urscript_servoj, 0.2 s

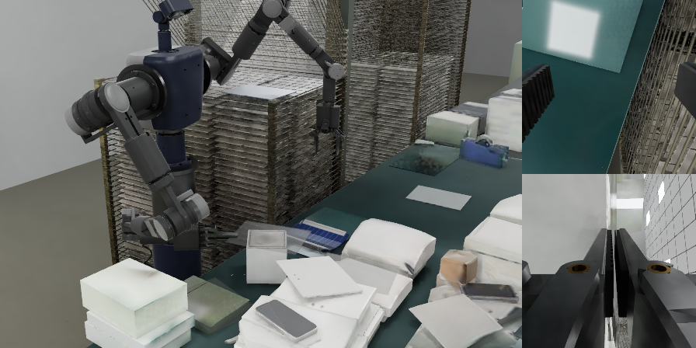R joints -60 90 -54 -94 -61 119 23, 293 -148 129, 94 34 1, -1 0 100, 2. L joints -52 100 109 -103 151 46 121, 461 408 260, 1 -2 -100, -100 2 -1, 75. Camera 943 -1677 951, -32 88 -34, 94 34 0
servoj([-1.0543, 1.5675, -0.9360, -1.6376, -1.0566, 2.0828, 0.3989]) # right
rq_move(248) # right
servoj([-0.9150, 1.7392, 1.8959, -1.8047, 2.6426, 0.7977, 2.1183]) # left
rq_move(0) # left

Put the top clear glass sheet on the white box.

servoj([-1.0566, 1.5667, -0.9348, -1.6331, -1.0520, 2.0777, 0.4031]) # right
rq_move(255) # right
